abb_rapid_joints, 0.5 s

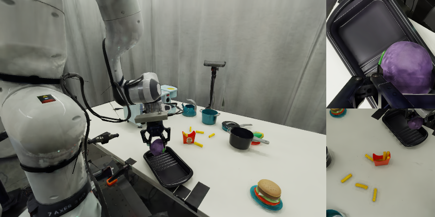R joints 12 8 7 -151 -29 144 -1, 359 85 82, -10 -31 -94, -71 69 -15, 60. Camera 25 -382 513, 57 73 -37, 78 -62 -1
MoveAbsJ [12.0,8.5,6.7,-150.5,-28.7,144.5,-0.5], vmax, fine, tool0;
g_MoveTo 60.2;

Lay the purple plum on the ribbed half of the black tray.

MoveAbsJ [12.3,10.1,6.3,-148.8,-29.8,145.8,2.3], vmax, fine, tool0;
g_MoveTo 20.4;
